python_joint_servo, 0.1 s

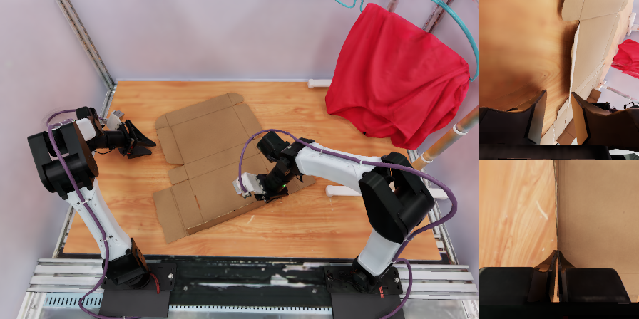R joints 41 102 65 -43 -28 -71, 219 -50 40, -21 45 -87, 91 40 -1, 2. L joints 25 125 82 -35 51 -9, 413 346 33, 43 -65 -62, 27 -56 78, 40. Camera -117 12 855, 51 2 -86, 2 -100 -2
right.servo_j([0.712, 1.784, 1.134, -0.758, -0.491, -1.244])
right.gripper.move(0.002)
left.servo_j([0.435, 2.185, 1.432, -0.615, 0.885, -0.163])
left.gripper.move(0.040)

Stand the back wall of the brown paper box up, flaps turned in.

right.servo_j([0.713, 1.790, 1.136, -0.768, -0.490, -1.244])
right.gripper.move(0.000)
left.servo_j([0.435, 2.166, 1.453, -0.619, 0.908, -0.176])
